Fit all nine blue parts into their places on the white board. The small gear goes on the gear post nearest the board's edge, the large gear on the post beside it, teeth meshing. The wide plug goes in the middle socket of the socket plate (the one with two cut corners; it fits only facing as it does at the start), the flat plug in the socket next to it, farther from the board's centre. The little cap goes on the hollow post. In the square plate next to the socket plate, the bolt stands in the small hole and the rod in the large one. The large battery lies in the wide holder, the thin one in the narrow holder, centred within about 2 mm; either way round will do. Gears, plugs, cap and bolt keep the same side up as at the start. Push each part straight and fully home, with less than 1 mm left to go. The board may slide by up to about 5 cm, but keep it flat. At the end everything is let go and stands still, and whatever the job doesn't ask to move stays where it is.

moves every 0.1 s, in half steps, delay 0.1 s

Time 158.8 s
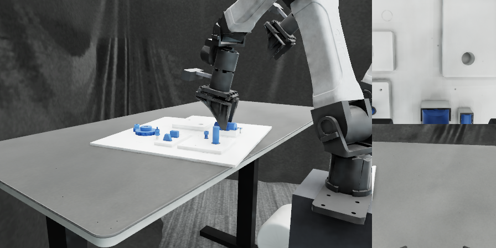C513 R578501530441568543558499581073 L527547453480597511544499590029

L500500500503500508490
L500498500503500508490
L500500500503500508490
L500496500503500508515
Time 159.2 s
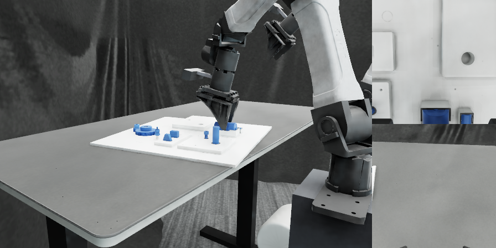C513 R578501530441568543558499581073 L527547453479597511544500590029

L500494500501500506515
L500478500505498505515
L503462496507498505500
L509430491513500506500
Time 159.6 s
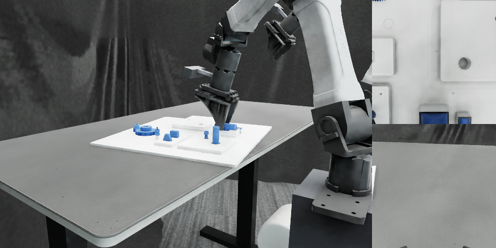C513 R578501530441568543558499581073 L525546454474596514544499590044

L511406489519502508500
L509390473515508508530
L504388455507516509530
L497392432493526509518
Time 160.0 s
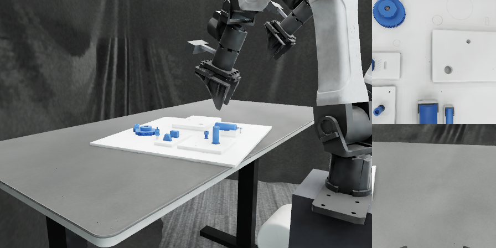C513 R578501530441568543558499581073 L524530456467590528545489589066

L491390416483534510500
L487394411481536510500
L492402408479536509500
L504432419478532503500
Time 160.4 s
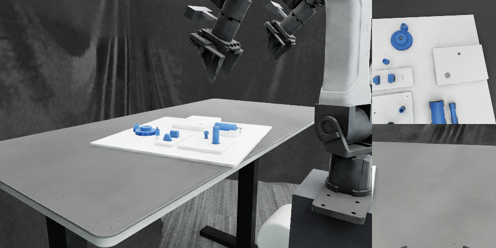C513 R578501530441568543558499581073 L520511450461585535556492583074

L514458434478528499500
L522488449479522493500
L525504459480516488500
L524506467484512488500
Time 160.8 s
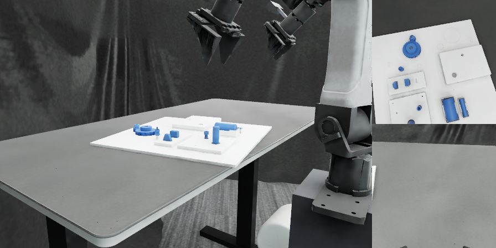C513 R578501530441568543558499581073 L518503444459584535563498578074

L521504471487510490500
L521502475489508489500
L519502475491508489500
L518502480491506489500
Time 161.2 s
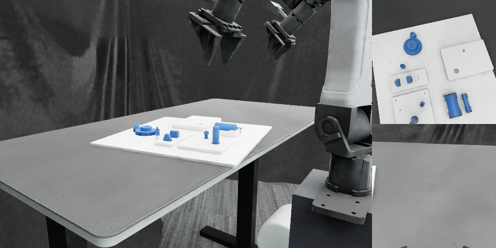C513 R578501530441568543558499581073 L518503442460585533565500576074

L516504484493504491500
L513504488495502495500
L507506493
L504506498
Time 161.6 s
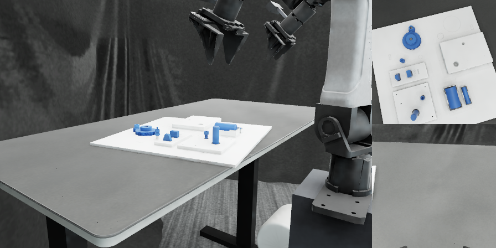C513 R578501530441568543558499581073 L520503440464588532566500575074

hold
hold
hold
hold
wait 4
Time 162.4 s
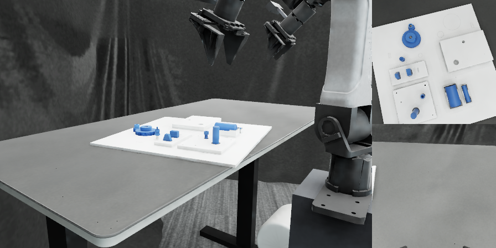C513 R578501530441568543558499581073 L521504440465588531567500575074

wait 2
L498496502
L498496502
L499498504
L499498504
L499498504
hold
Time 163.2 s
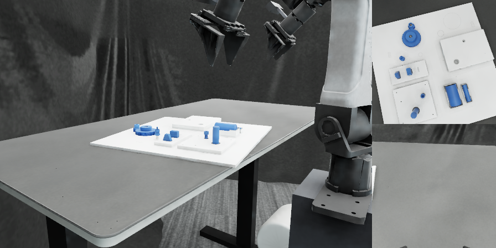C513 R578501530441568543558499581073 L521504440465588531567500575074

hold
hold
hold
hold
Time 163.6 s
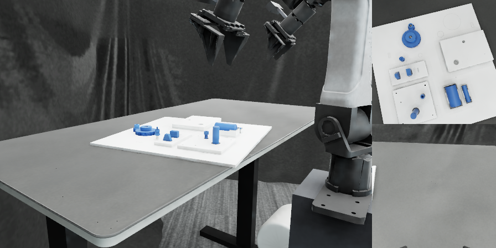C513 R578501530441568543558499581073 L521504440465588531567500575074

hold
hold
hold
hold
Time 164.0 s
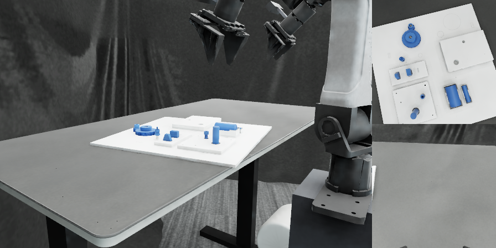C513 R578501530441568543558499581073 L520504440465588531567500575074

done
